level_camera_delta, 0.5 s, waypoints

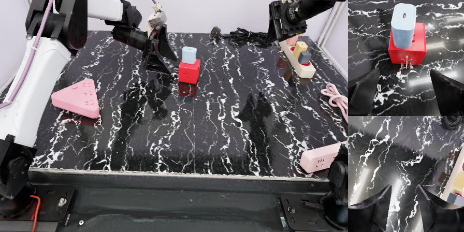R 321 344 706, -26 68 69, 94 0 35, 45. L -5 418 671, 93 29 -21, -21 -3 -98, 87. Camera 464, 1 70 71, 100 -1 0

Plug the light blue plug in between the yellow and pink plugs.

R311474468501421501505 L538514489500503495501
